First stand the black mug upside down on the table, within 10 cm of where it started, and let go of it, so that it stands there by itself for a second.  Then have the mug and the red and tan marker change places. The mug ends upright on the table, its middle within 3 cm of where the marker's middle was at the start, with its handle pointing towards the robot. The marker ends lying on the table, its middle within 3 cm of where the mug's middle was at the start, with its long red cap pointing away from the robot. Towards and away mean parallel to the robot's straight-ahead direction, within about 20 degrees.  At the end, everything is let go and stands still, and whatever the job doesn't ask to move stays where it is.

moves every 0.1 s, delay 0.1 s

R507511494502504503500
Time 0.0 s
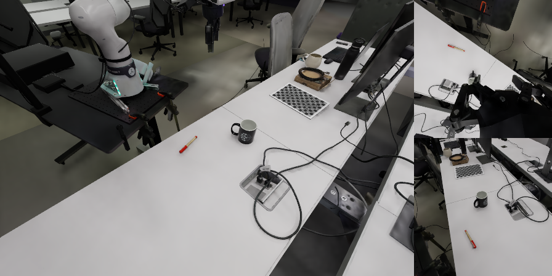C547 R509569437505599515524484596087e399459456

R515522487504509506500
R522532481505513509500
R530537477506515510500
R535539476507516511500
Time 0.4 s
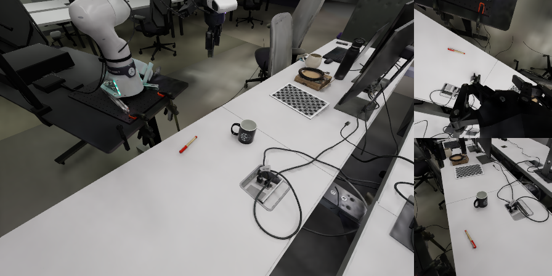C547 R510576433500598518534484593087e407459452

R537539476508516511500
R537538476508516511500
R536538477508516511500
R534536478508516511500
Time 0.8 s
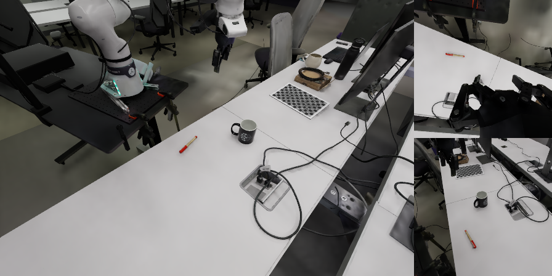C547 R518588427493597524549482585087e425463445

R533535479508516512500
R533535479508517512500
R533534479508517512500
R534535478508516512500
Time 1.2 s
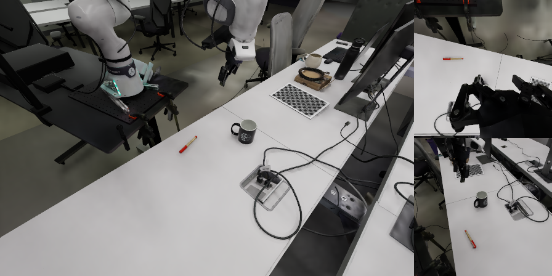C547 R525599421488594531563483576087e441471438

R534536478509516512500
R534536478509516512500
R534536477508516511500
R535537477508516511500
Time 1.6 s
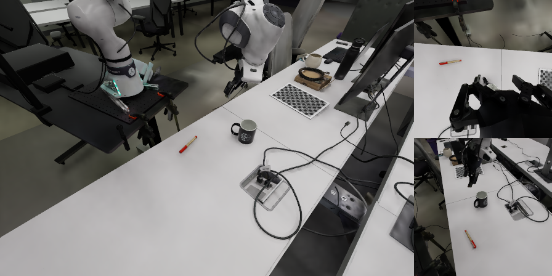C547 R532610414483590540575486564087e454482430

R535536478508516511500
R535536478508516512500
R535536477508516512500
R534534478508516511500
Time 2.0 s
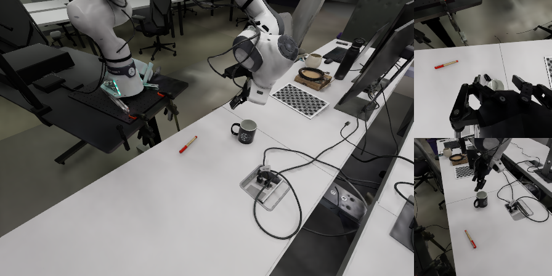C547 R540621408480585548585491551087e464496423

R528526482506512508500
R525522485506510507500
R522517487505509507500
R521514489505509506500
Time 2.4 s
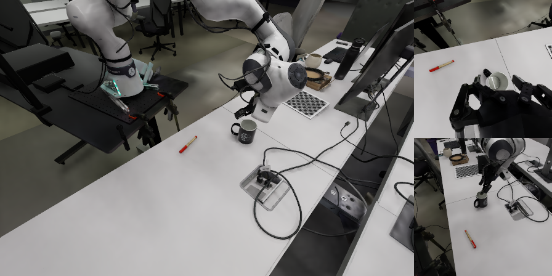C547 R545629404480581554591495542087e469511417

R519512490504508505500
R516510491504507504500
R514508492503506504500
R513506494503505503500
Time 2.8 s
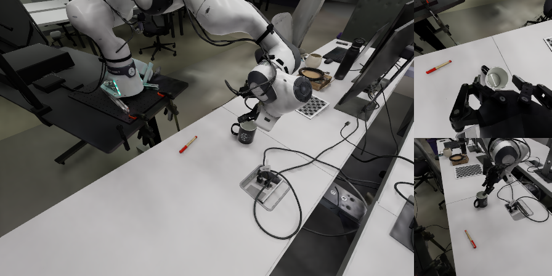C547 R548633402480580557593497537087e471519415

R512505494503505503500
R511505495503505503500
R510505495503505503500
R508503496503504502500
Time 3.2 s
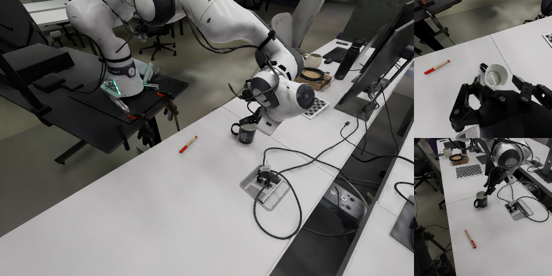C547 R550635400480578559594499533087e472526413

R507501498502503502500
R506498499502503501500
R505496500502502501500
R504495500502502501500
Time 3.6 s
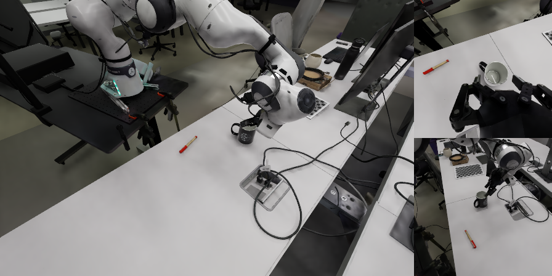C547 R551637399480578559595500532087e473529413

R504496501502502501500
R503497500
R502499500
hold
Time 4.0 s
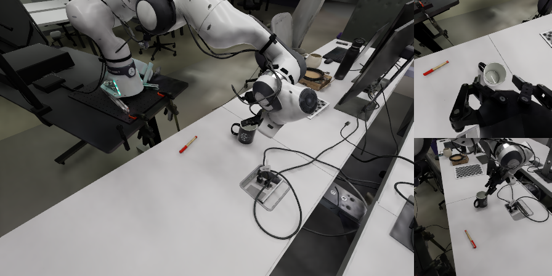C547 R552635399480577561595500531087e473530412

hold
hold
hold
hold
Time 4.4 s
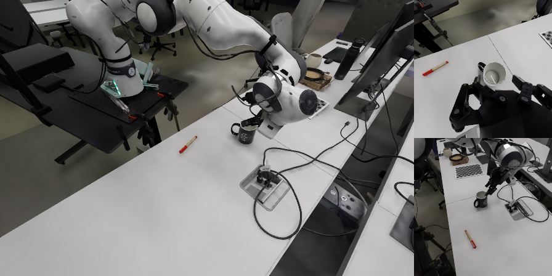C547 R552636399480577561595500531087e473532412

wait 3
R502514500
R505528500
R505529500500501500500
R503533504
R501530507
R502524507
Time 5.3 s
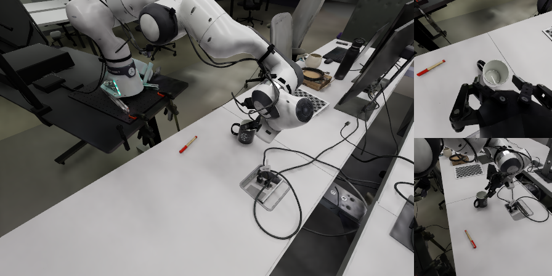C547 R552644401479576562595501530087e473538412

R502518509
R502513510
R500511511
R498509512
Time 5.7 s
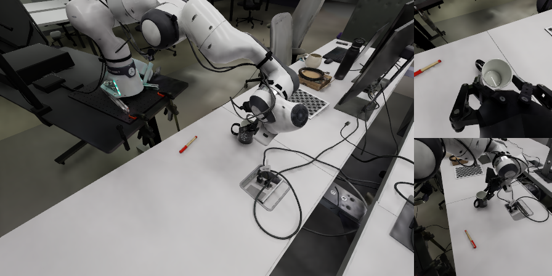C547 R552648403481575563596500530087e473540412

R496508512
R495506511
R495504511
R495502510
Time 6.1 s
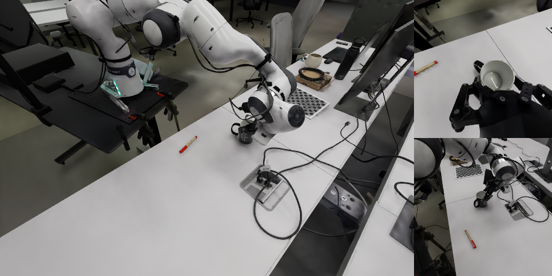C547 R552651406481575563596500529087e474540413

R495500508
R495498506
R496497504
R496497503
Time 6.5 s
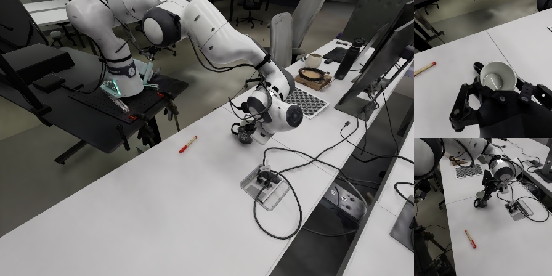C547 R552652408481575563596501529087e474539414

R496497502
R496498502
R495498503
R492501504
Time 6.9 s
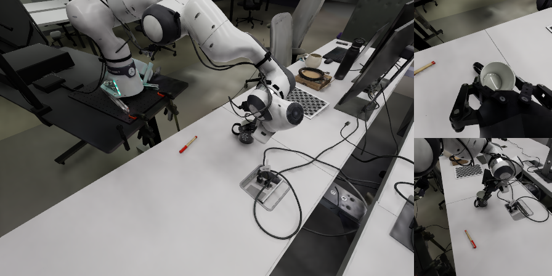C547 R553650407482577561596499529087e474537414

R490504504
R490507503
R493507501
R496504500
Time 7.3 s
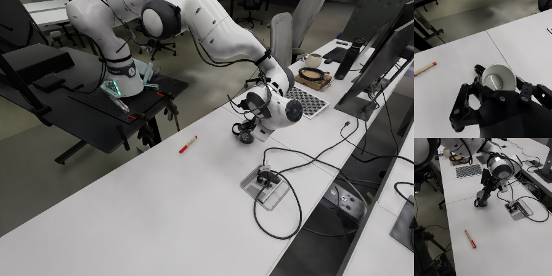C547 R551651408481577561595500530087e474534415

R499502499
hold
hold
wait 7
R501500499500500500460
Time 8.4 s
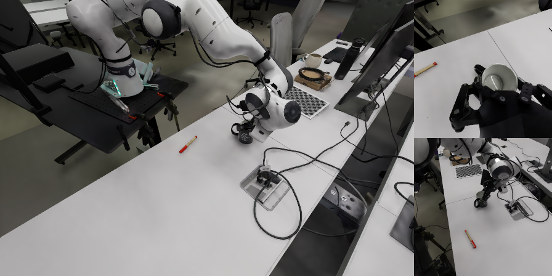C547 R550651408481577561595500530087e474534415

R501500499500500500460
R500501500500500501460
R500501500500500500460
R500501500500500500460
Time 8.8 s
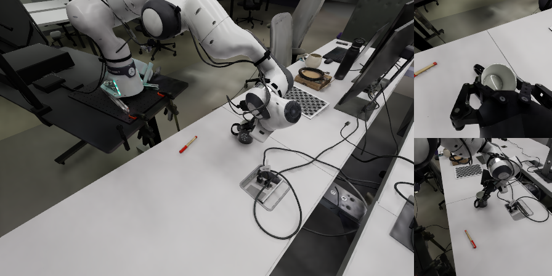C547 R551651408481577561595500530083e475534415

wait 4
R500494501497500501490
R500486501494501501490
R501478504486502502490
R500471506479504502490
R496469510474504503490
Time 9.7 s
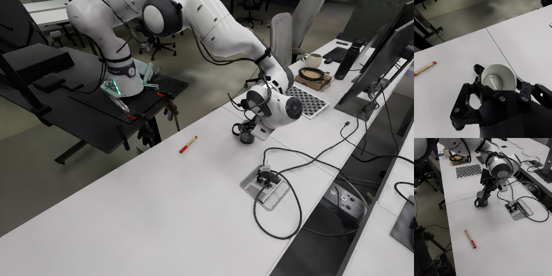C547 R553650408482582554596502528083e475530419

R491470513472505504490
R486475514471505504490
R482481513471506504490
R481486511472506504490
